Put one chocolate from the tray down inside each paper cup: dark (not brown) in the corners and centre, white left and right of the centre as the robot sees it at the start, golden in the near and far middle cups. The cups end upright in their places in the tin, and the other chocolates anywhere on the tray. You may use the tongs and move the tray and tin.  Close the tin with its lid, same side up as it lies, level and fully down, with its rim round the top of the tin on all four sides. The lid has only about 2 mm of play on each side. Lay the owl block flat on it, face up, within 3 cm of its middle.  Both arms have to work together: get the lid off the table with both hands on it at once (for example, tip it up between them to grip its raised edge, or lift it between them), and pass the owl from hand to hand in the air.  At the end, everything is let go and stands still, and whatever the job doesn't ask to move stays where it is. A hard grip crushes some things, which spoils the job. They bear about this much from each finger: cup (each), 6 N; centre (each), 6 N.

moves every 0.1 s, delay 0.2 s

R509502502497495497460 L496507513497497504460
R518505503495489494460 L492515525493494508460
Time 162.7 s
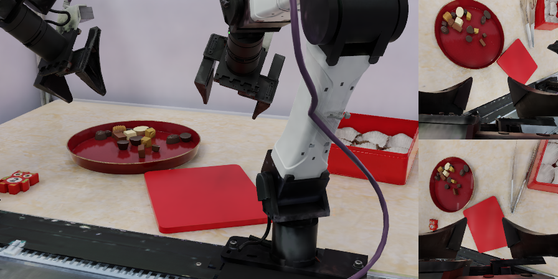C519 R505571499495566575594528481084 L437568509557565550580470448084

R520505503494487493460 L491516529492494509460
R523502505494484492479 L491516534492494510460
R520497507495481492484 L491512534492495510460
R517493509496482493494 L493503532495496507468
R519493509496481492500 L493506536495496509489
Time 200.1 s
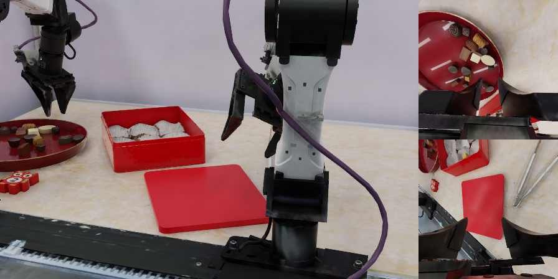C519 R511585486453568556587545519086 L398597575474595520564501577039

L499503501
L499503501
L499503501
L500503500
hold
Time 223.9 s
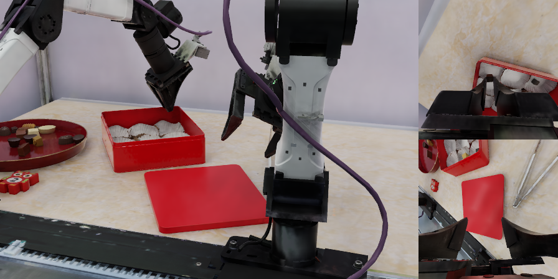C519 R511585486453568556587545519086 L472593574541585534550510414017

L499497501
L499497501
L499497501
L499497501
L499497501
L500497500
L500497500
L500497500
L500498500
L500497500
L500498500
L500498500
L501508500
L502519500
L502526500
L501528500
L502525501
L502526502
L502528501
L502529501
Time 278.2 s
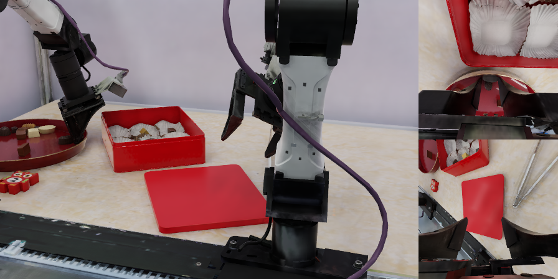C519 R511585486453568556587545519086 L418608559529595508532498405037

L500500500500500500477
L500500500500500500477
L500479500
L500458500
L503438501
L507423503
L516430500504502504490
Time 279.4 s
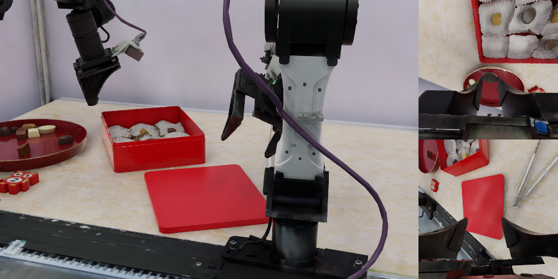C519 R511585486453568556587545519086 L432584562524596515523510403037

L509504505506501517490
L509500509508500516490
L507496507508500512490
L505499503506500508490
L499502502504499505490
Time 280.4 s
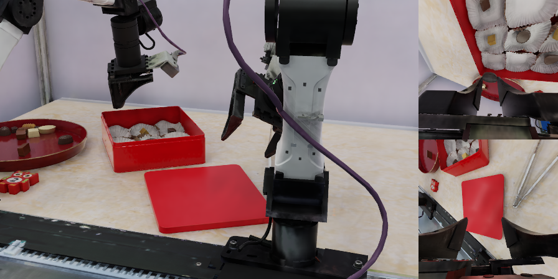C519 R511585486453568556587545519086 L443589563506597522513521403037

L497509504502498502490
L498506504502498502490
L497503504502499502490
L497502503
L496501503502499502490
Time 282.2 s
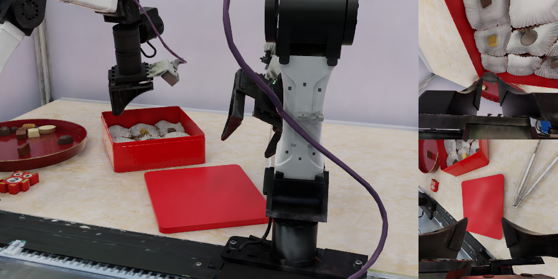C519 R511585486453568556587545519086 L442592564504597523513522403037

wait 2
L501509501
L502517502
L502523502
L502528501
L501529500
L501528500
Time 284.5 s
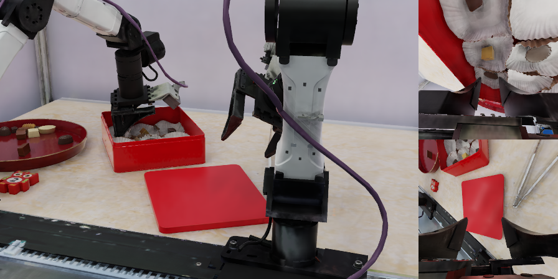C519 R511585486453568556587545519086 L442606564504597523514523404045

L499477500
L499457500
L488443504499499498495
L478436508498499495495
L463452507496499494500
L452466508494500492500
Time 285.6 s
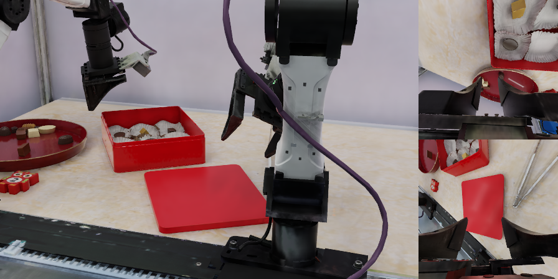C519 R511585486453568556587545519086 L423592571510598517522515404041

L464490506495505488500
L466488506495505488500
L467489507495505488500
L472491507496505488500
L478495507496505488500
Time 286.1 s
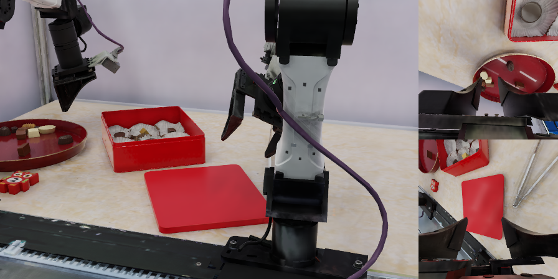C519 R511585486453568556587545519086 L406592575519598510525505403041

L483503503494505490500
L492505500494505492500
L499508498495505494500
L504508496497505494500
L505508497498504495500
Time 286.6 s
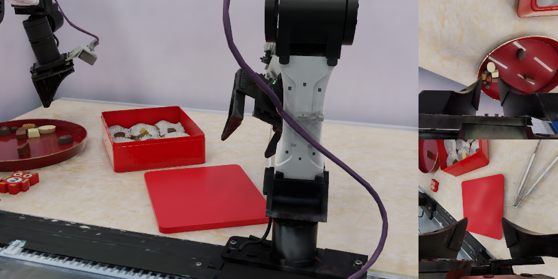C519 R511585486453568556587545519086 L397592578526596508525501403041

L504511497498503495500
L502512498498503496500
L502512499499503496500
L501512500499502496500
L501512499499502496500
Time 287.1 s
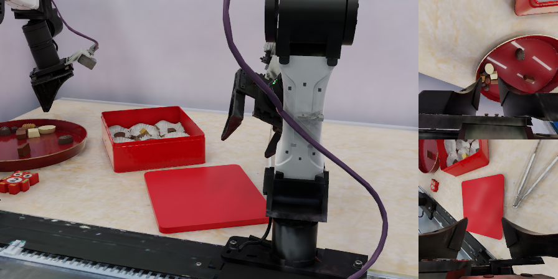C519 R511585486453568556587545519086 L397595577527596506523500403041

L502508500499502496500
L503506500499502496500
L503504500499502496500
L503504499498502496500
L503504498498502496500
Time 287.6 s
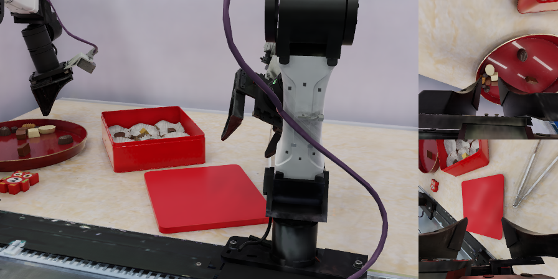C519 R511585486453568556587545519086 L396597578527596507523500403041

L503504498498502496500
L503503498498502496500
L502501499499502497500
L502500499
L501498500
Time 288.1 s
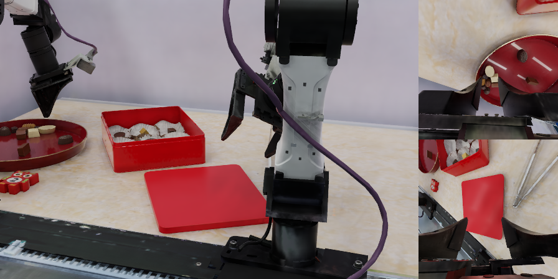C519 R511585486453568556587545519086 L397598577530595505522499402041

L501498500
L500498500
L500498500
L500498500
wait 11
L498505500500495501500
L497511498500490501500
L497516498500490501500
L496519498501492501500
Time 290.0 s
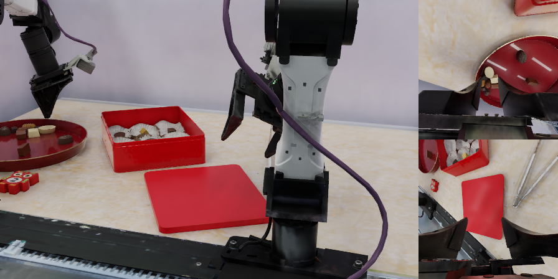C519 R511585486453568556587545519086 L397600576531595504524496403041

L497513504503495501500
L497512506504497501500
L498511507504498501500
L497515504503498501500
L497512503
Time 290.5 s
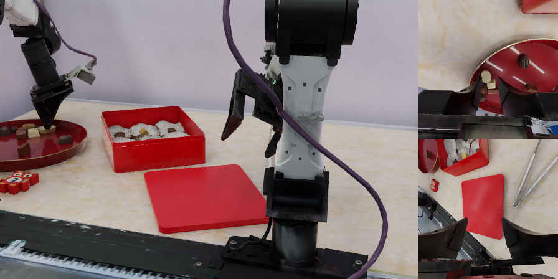C519 R511585486453568556587545519086 L397606576531595506529497404041

L497510500
L498507498
L498507496
L497507496
L497507496
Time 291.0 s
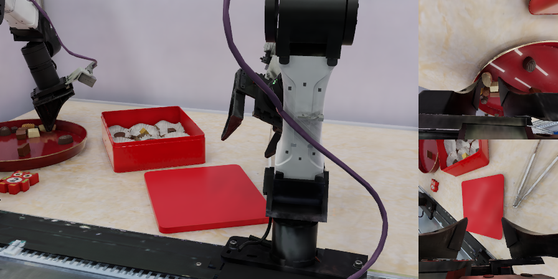C519 R511585486453568556587545519086 L397607578530595509529499404041

L498506496498499500474
L498503497499500500474
L499500500500500500481
hold
hold
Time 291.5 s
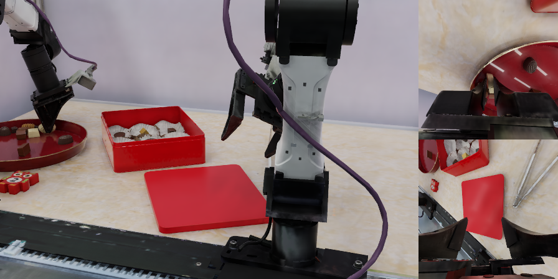C519 R511585486453568556587545519086 L397608577530595508530498404017

hold
L499478500
L499456500
L507437498
L516425498
L529439490502499499500
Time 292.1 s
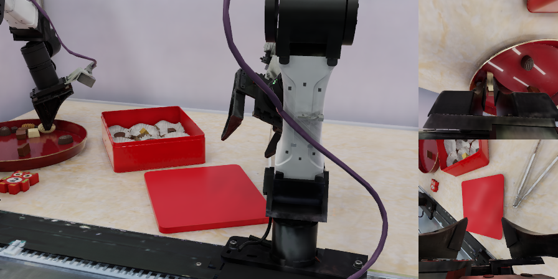C519 R511585486453568556587545519086 L396603577530595507530497405015

L540456483
L548473479500499498500
L550484481
L547490483500497498500
L545491486502496498500
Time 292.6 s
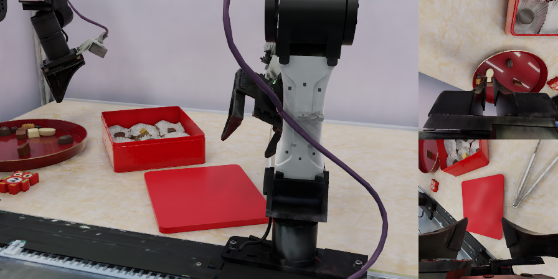C519 R511585486453568556587545519086 L409588573531595507530498405015

L546489490504496497500
L549487492505496497500
L550486494506497496500
L550487494506497496500
L550487494506496496500
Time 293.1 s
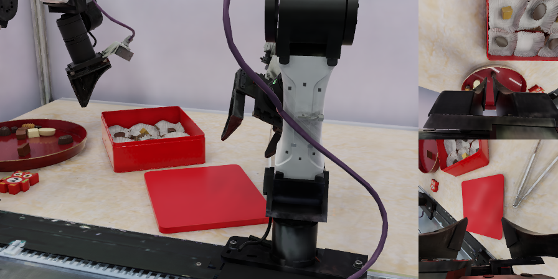C519 R511585486453568556587545519086 L426589566532595505532494405015

L549487494506496496500
L550488494506496496500
L551488495506496496500
L552488497506496496500
L553489499506496496500
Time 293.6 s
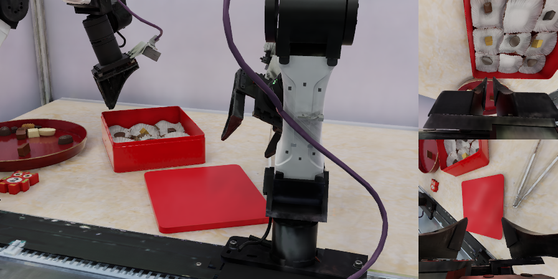C519 R511585486453568556587545519086 L443589560533594507534495406015

L554494498505496496500
L552501496504496497500
L552503495503496497500
L549501496503497497500
L545498499504497496500
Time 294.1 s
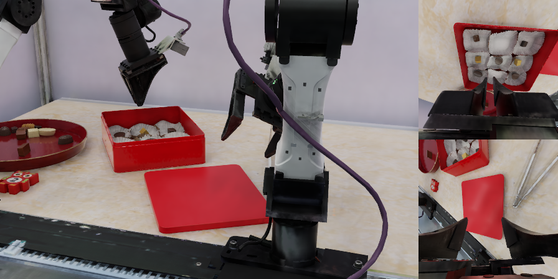C519 R511585486453568556587545519086 L462586556536593511536497407015

L538498499503497497500
L526499500503497498500
L521504501502498499500
L516509500
L516511501
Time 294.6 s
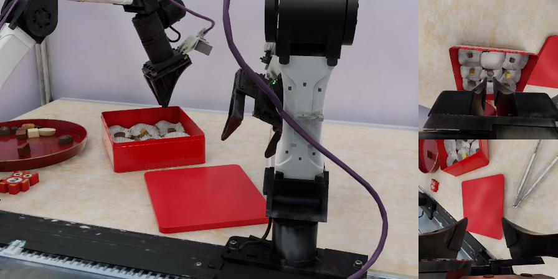C519 R511585486453568556587545519086 L472586554538592513538498408015

L516511501
L517509502503500498500
L517509503504500497500
L517511503504500497500
L516512502503500498500
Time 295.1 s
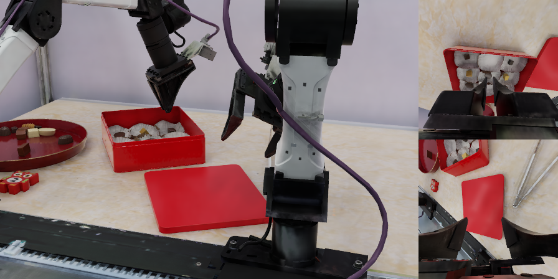C519 R511585486453568556587545519086 L474589553537592513539497408015

L515507502503500498500
L514504503503500498500
L512504504503500498500
L511505504503501499500
L511505504503501499500
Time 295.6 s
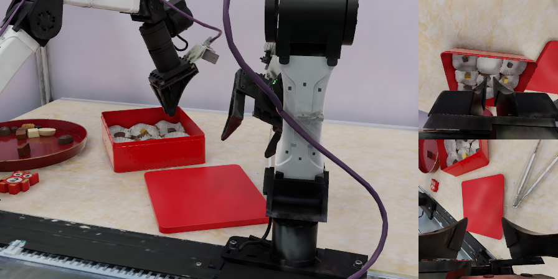C519 R511585486453568556587545519086 L475590553537592514540497408015

L510505503
L510503503
L508499503
L505496503
L502495504
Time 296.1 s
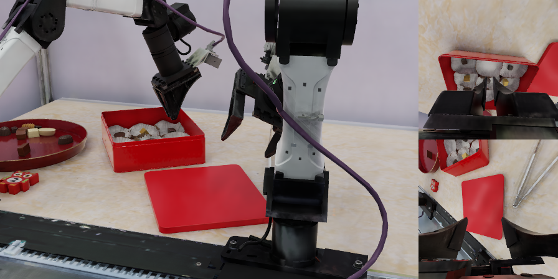C519 R511585486453568556587545519086 L477593553537592514539499408015

L501496503
L500497501
L499498500
hold
L498500499
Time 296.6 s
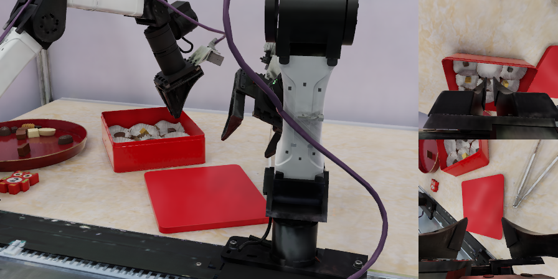C519 R511585486453568556587545519086 L478592554538591516539500408015

L498500499
hold
hold
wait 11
L486492503500502500538
L473486506499503501538
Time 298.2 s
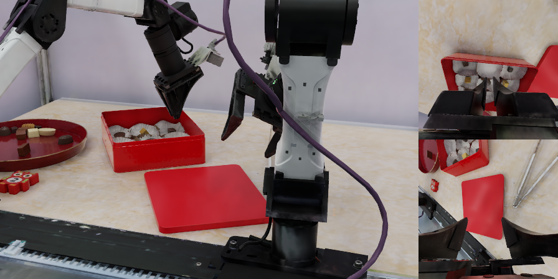C519 R511585486453568556587545519086 L478592554538591516539500408015

L470482506500504500527
L463479512501505499500
L460481512501507499500
L459486510501509499500
L458491510500510499500
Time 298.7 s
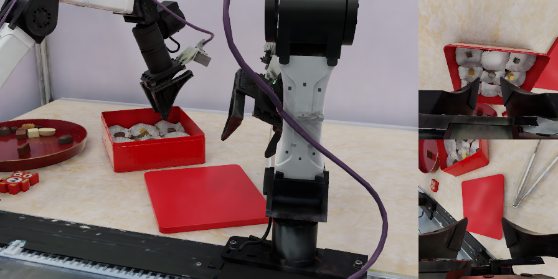C519 R511585486453568556587545519086 L466590556535593514538499407052

L457493509500511500500
L459492510501511499500
L459491510501511499500
L459491508501511499500
L460491509500511499500
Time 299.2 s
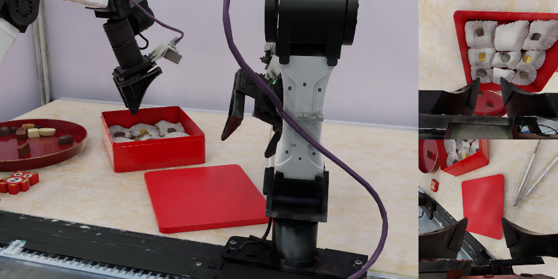C519 R511585486453568556587545519086 L447590561534594510530499405052

L459492508500511499500
L458493507500511499500
L458493506499511499500
L458492506499512500500
L458492506500512499500
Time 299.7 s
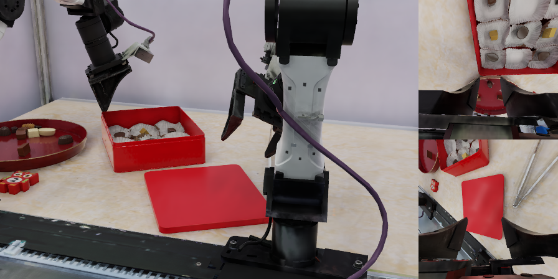C519 R511585486453568556587545519086 L431590565532594507524499403052

L460492506500512499500
L460491508500512499500
L459491507500511499500
L461491508500511499500
L463497508500511499500
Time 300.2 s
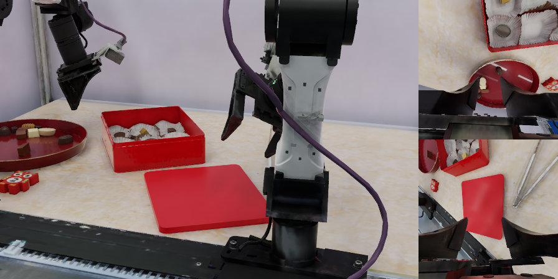C519 R511585486453568556587545519086 L413589569530595504515499401052

L468503507499511499500
L473508506498510499500
L480511504497509498500
L489517502497507498500
L496519500497505498500
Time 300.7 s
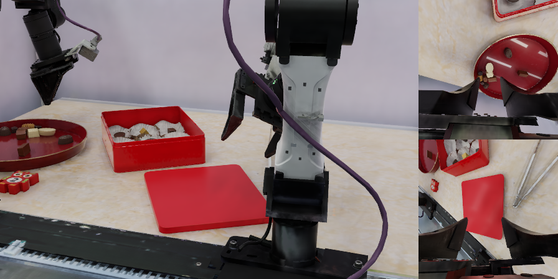C519 R511585486453568556587545519086 L399588572529596504508501400052

L501520499497504497500
L502522498497503497500
L502521500497502497500
L502521500497502497500
L502520501497501497500
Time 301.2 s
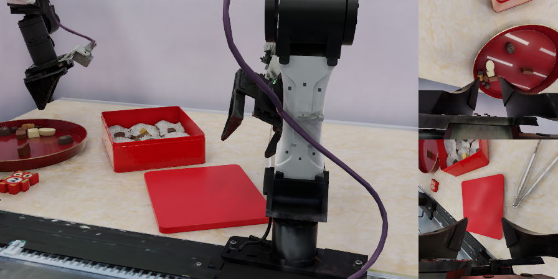C519 R511585486453568556587545519086 L397592572529596501504500400052

L501521500497501497500
L501519499496501497500
L501516499497501497500
L502514499497501497500
L502513498497501497500
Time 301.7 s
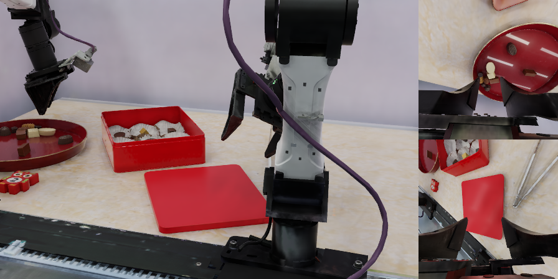C519 R511585486453568556587545519086 L397594572529596502504501400052

L502511498497501497500
L502511498497501497500
L502510498497501498500
L501508498497501499500
L501504498
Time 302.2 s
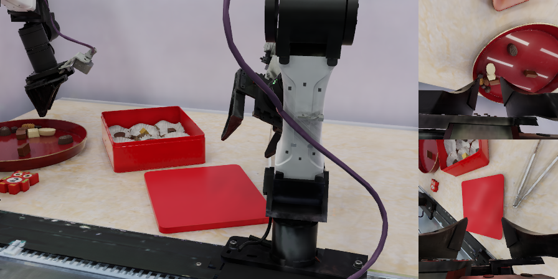C519 R511585486453568556587545519086 L397596572530595501504500400052

hold
L500497500
L500497500
L500497500
L500497500
L500497500
L500497500
L500497501
L500497501
L500497501
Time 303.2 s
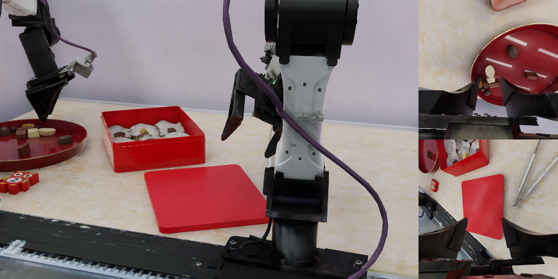C519 R511585486453568556587545519086 L397598572531595499503498400052

L500498501
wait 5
L499505501
L499512501
L499517501
L499521500
L499524498
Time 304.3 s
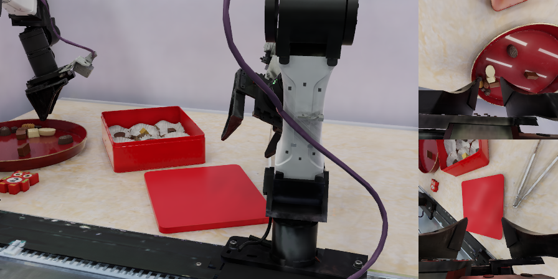C519 R511585486453568556587545519086 L398599573531595500503499400052

L499525499
L499526499
L499527500
L499524499
L499521498
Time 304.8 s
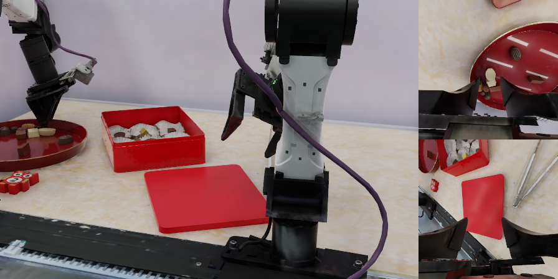C519 R511585486453568556587545519086 L398603573531595501503500400052

L499517497
L498515497
L498515496
L499515495
L499514495497500500462
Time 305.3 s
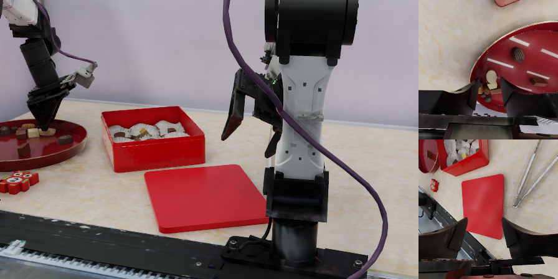C519 R511585486453568556587545519086 L398605573531595501503500400052

L499509497498500500462
L499503500500500500473
L499501500500500500488
L499501500500500500488
L499501499500500500488
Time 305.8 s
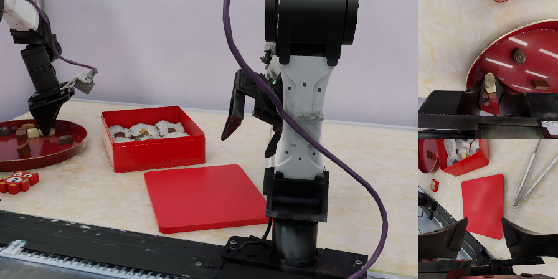C519 R511585486453568556587545519086 L397608572531595499503498400027

L499479499
L499457499
L507438499
L515423498
L528436491501498499490
L539451482499497498490
L546464478499496498490
L549470481501495497490
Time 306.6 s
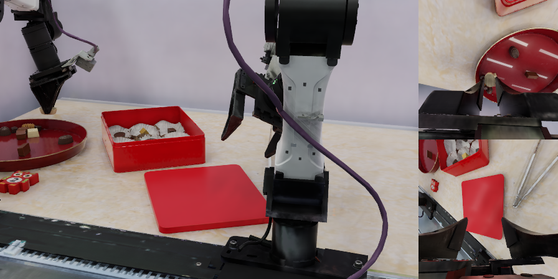C519 R511585486453568556587545519086 L402593573531595499503498400027

L548472486503494497490
L546474488504493496490
L548476490504493496490
L549478490504493496490
L548478491505493495490
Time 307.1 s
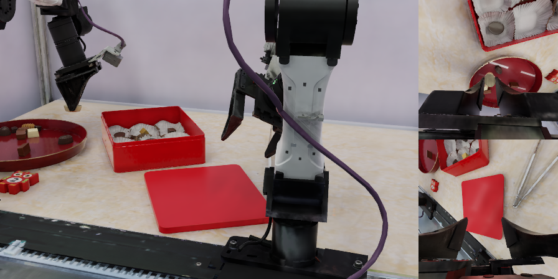C519 R511585486453568556587545519086 L419591566532595496506494400027

L549478492505493495490
L549479493506493495490
L549479494505493495490
L550479495506493495490
L550479496506493496490
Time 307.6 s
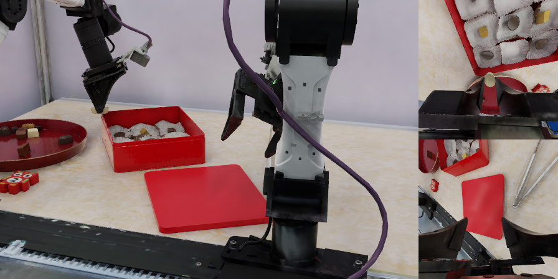C519 R511585486453568556587545519086 L438591560535594498510494401027

L550482498506493496490
L551486498505493496490
L551490497504493496490
L549491497503492497490
L549489497504493497490
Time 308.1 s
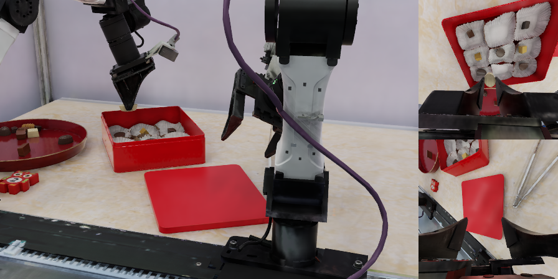C519 R511585486453568556587545519086 L454588557537593501513496401027

L546488497504493496490
L540488496504493497490
L533488497503494497490
L524488500503495498490
L517493501503495498490
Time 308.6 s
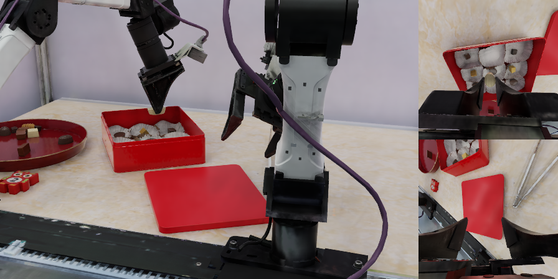C519 R511585486453568556587545519086 L471589554540592504518497402027

L512497500502496499490
L512499500503497499490
L513501500503498498490
L514502500503498498490
L514502500503498498490
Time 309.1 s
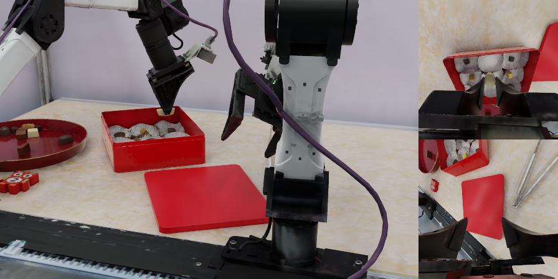C519 R511585486453568556587545519086 L474590554539592505521496402027

L514502501503498498490
L513502501503498498490
L511500502503499498490
L509498502503499499490
L508495503504499498490
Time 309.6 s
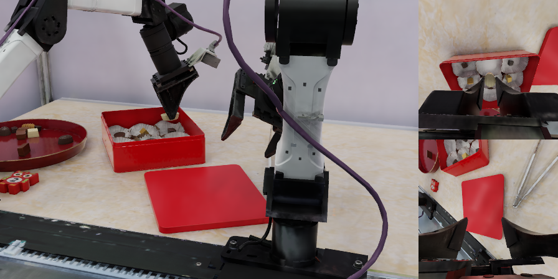C519 R511585486453568556587545519086 L476593553540592505521496402027

L508494502504499498490
L508493502504499498490
L508491502504499498490
L508490502503499498490
L505490502503499498490
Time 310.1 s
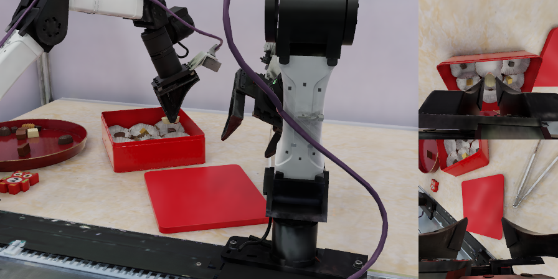C519 R511585486453568556587545519086 L476594553539592506522497402027

L503491503
L502491504
L501492503
L501492502
L501492502
